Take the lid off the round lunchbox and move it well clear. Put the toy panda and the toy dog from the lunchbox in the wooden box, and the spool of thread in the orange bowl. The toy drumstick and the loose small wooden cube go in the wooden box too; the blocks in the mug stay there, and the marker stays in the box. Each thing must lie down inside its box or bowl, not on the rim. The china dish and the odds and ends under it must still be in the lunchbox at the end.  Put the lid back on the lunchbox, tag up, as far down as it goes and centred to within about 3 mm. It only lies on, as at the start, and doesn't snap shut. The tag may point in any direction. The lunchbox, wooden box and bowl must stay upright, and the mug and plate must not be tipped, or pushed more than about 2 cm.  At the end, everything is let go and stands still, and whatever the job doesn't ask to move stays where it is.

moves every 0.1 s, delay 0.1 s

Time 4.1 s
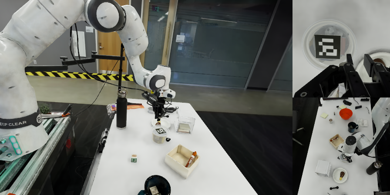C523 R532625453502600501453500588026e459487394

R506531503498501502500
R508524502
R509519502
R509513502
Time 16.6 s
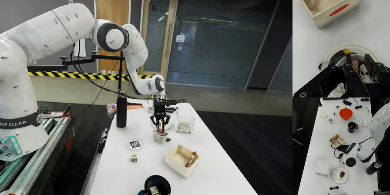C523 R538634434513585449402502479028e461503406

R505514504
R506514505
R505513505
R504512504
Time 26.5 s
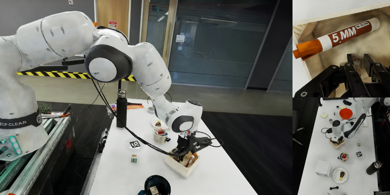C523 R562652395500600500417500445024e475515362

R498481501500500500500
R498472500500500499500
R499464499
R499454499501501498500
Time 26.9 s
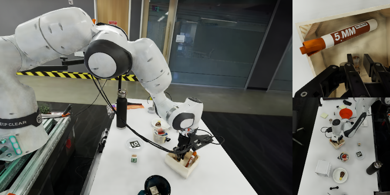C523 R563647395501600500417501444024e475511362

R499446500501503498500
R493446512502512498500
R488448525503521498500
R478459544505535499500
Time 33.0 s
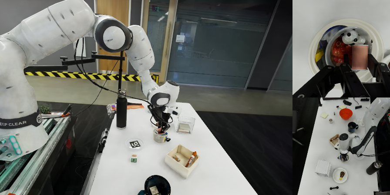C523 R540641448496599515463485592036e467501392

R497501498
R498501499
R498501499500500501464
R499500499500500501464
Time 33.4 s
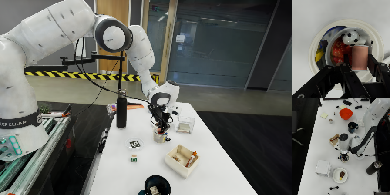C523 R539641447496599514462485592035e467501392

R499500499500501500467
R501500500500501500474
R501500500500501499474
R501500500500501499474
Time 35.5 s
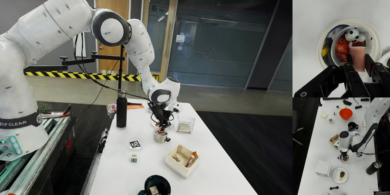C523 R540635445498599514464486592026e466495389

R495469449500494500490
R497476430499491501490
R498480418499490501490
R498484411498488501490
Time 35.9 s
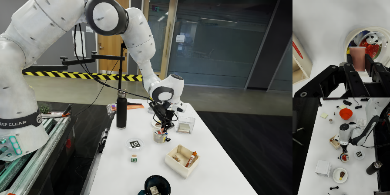C523 R542629429498599512461488591026e464488382

R497486410498487501490
R496487411498486501490
R496487412498485500490
R497487412498484500490
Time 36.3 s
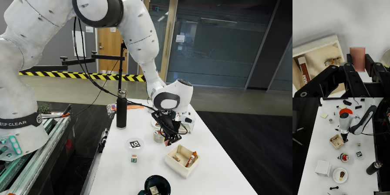C523 R543628399497600509451491587026e464483369

R498487411498484500490
R500487410497484500490
R500488409497483500490
R501488410497483500490
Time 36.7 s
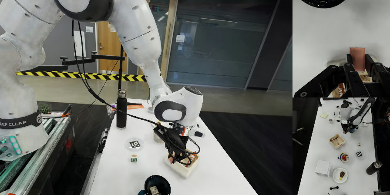C523 R544628370497600505440494580026e463482357

R501488410498484500490
R503488410498485499490
R505488410498485499490
R507490409498486498490
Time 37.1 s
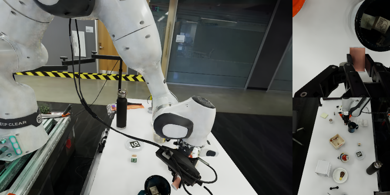C523 R544627340499600502429498571026e461482345

R509493410498487498490
R511501410498488498490
R513507410499490498490
R515518421499492498490
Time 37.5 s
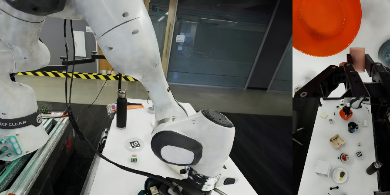C523 R544625311503600498422503563026e458484334

R516526432500493499490
R515537457501495501490
R514544477501496502490
R514546492501497503490
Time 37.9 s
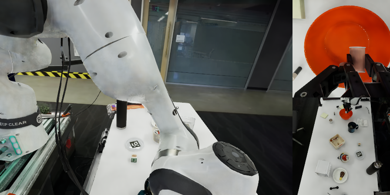C523 R545633291504600498420505560026e459493325

R513545497501497503490
R513536498501497502490
R512527496501497502490
R511516495500497502490
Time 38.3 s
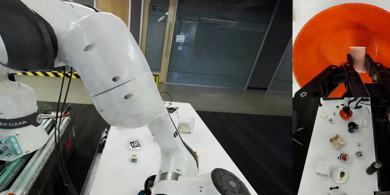C523 R545647291503600499420502560026e462505323

R510509495500497501490
R508502497500497501490
R505499498500497501490
R504497499500497502490
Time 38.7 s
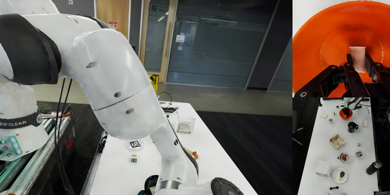C523 R546651291503600500420502560026e463509322

R505497499
R505497499
R505497499
R505497498
R505497498
R505497498
R503498499
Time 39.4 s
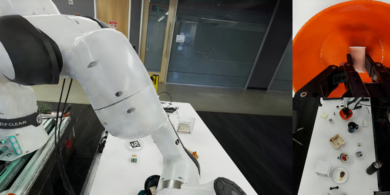C523 R547650290501600500419501558026e463509322

hold
hold
hold
hold
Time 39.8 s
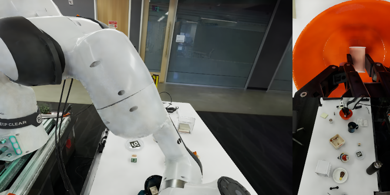C523 R547650290501600499418501557026e464510323

hold
hold
hold
R500499501500500499514
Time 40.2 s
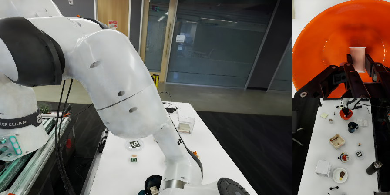C523 R547650290501600500418501557026e464510323

R500499500500500499509
R500499500500500499509
hold
R500497501
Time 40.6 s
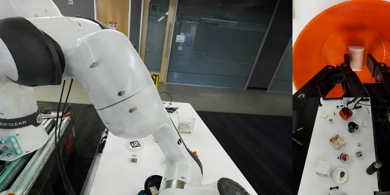C523 R547650290501600500418501558034e464510323

R499494501
R498488501
R498482502
R497472502499500498500
R496464504
R493455514
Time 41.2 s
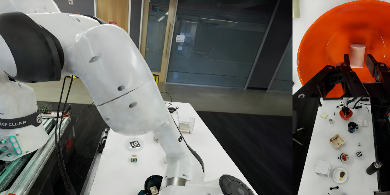C523 R548647290502600499418502557034e463507323

R491450524500499499500
R489452545501497501500
R487456563502496503500
R484467582503495505500
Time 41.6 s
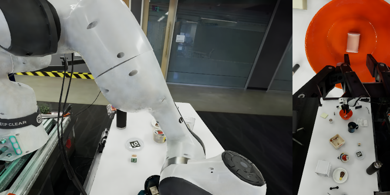C523 R549635295503600499416503555034e462497326

R481476593503495507500
R478484598503494508500
R476489598502493509500
R476491595501492508500
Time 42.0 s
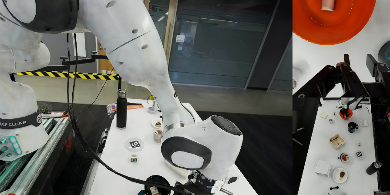C523 R548630323498600502412497548034e462489336

R477491593500491508500
R478491591500490507500
R480491589499490506500
R481491587498489505500
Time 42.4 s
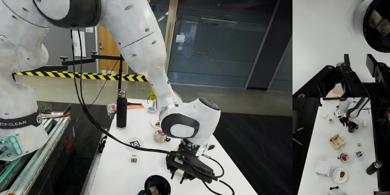C523 R544630353491599505408490538034e464486347

R482492586498489504500
R482492586498489503500
R483492586497489503500
R484493585497489502500
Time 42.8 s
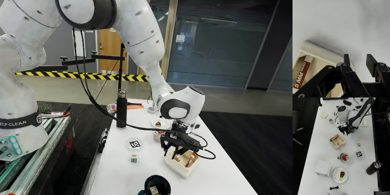C523 R541629383487599505404486525034e465485358

R487494585497490500500
R491496585498491499500
R493498585499491498500
R495503578499492498500
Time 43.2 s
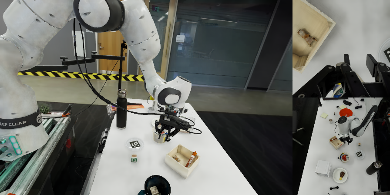C523 R536627411487599503402486514034e465485370

R497506571499493498500
R500510557499495499500
R502512546499496499500
R505513532
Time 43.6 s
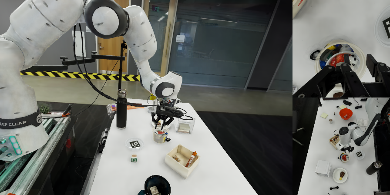C523 R533628434488599503401488505034e466489380

R506514522
R506512512
R506510506
R504506502
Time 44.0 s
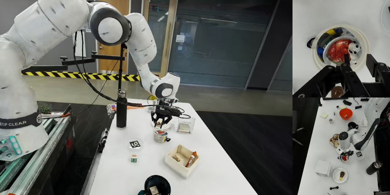C523 R533631441489599504401489503034e467493384

R502503500
hold
hold
hold
hold
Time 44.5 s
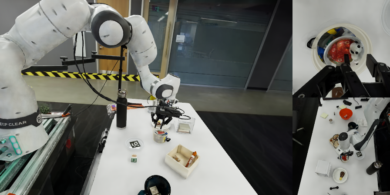C523 R534632442489599504401489503034e467495384

hold
hold
hold
hold
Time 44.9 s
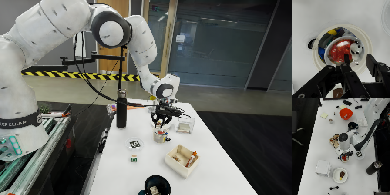C523 R534632442489599502401489504034e467495384

hold
hold
hold
hold
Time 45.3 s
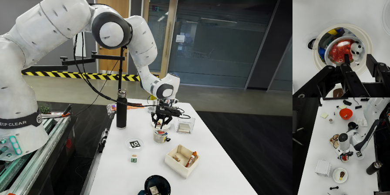C523 R534633442489599502401489504034e468495384

hold
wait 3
R499503499
R500506499
R501510499
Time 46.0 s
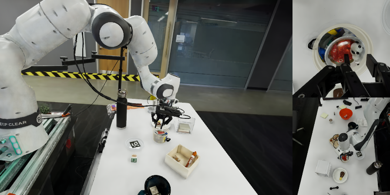C523 R534633442489599502401489504034e468496384

R503513500500499501500
R504513500
R505512501
R504511501
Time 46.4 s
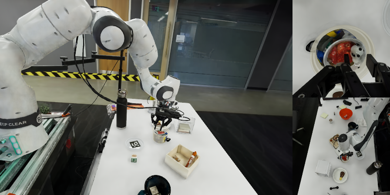C523 R533636441488599502401488505034e469498384

R504509501
R503508501
R502508501
R501508501499498500500
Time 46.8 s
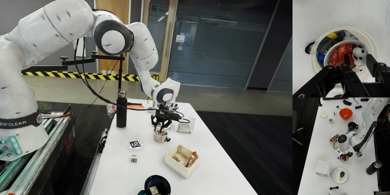C523 R534638441487599502401487505034e469500384

R501508501
R501507501
R501506501
R500504501
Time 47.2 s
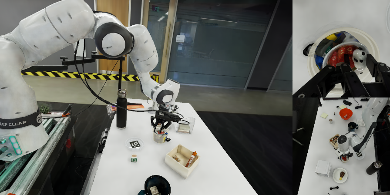C523 R533640441486599502401486505034e470501384

R499503500
hold
hold
hold
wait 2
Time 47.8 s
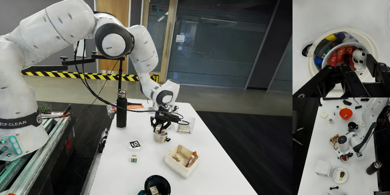C523 R533641441486599502401486504034e470502384

hold
hold
hold
R500501499500500500466
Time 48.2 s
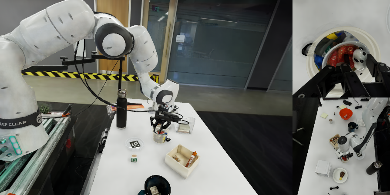C523 R533641442487599501401487503034e470502385

R500501499500501500466
R500501499500501500468
R500500499501501500478
R500500499501501500478
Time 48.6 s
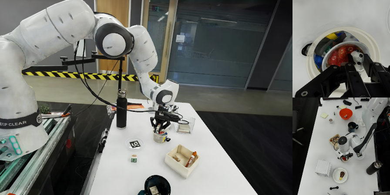C523 R533641441487599500401487503023e470502385

R500500499501501500478
hold
hold
hold
hold
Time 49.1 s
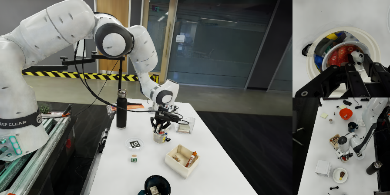C523 R533641441487599501401487504023e470502385

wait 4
R499497499
R499494499
R500487498
R500481498501500499490
R502469498502500498490
R502458498502501497490
R509449489501508497490
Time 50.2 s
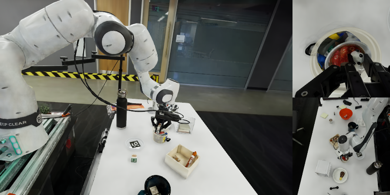C523 R534639441489599502401489504023e469500384

R514445481501515497490
R527451463500525496490
R537461447498533496490
R545475433497539495490
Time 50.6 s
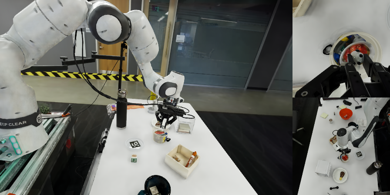C523 R542626434494600504402493520023e467492381

R550486428497542495490
R550500432497539496490
R552511439497535496490
R542526461499525498490
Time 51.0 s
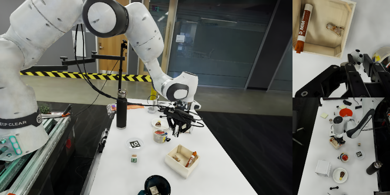C523 R557623410500600501417500556022e467490375

R532540480500516500490
R520551497500509501490
R514556506500506502490
R513549511500504502490
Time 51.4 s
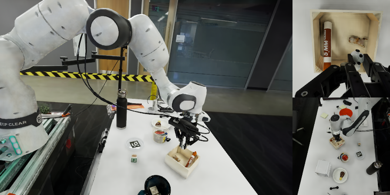C523 R564633399501600499427501569022e471499374

R514542512
R514530512
R513521510
R511513509
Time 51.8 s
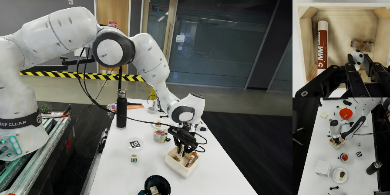C523 R565646401499600499428500569022e474511375

R510508507
R505504506
R500501504
R499500504
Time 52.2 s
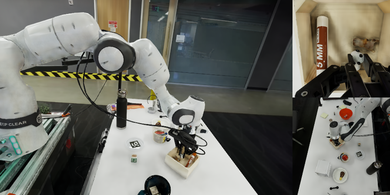C523 R566649402500600499428500569022e474515375

R500499504
R500499504
R500499504
R500499504
R500499504
R500499504
R500499502
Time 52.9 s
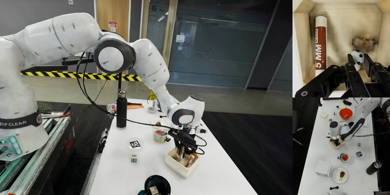C523 R566649402500600499429500570022e474515376

hold
hold
hold
hold
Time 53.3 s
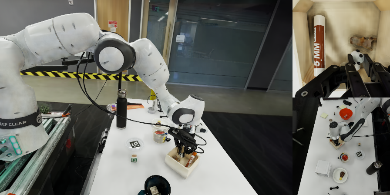C523 R566648403499600499429500571022e474515376

hold
hold
hold
hold
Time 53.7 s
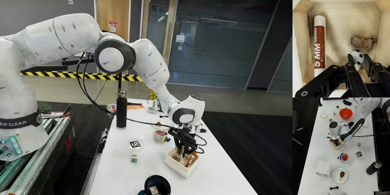C523 R566648403499600499429500571022e474515376

R500500500501500499514
R500500500501500500509
R500499501501500500509
hold
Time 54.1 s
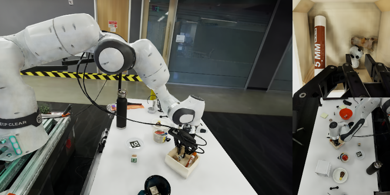C523 R566649403499600499429500571031e474515376

R499497500
R498495500
R497489500
R496483500
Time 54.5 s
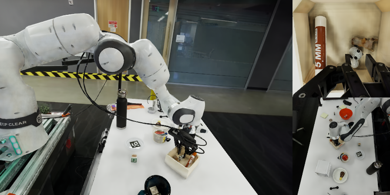C523 R566649402499600499429500571031e474515376

R495472499501500499500
R493463499
R489453501501499499500
R486447503
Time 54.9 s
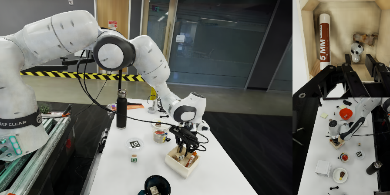C523 R568643402501600499430501571031e474512375

R480447519501496499500
R476449533501493498500
R470459555501490498500
R467468571500488497500
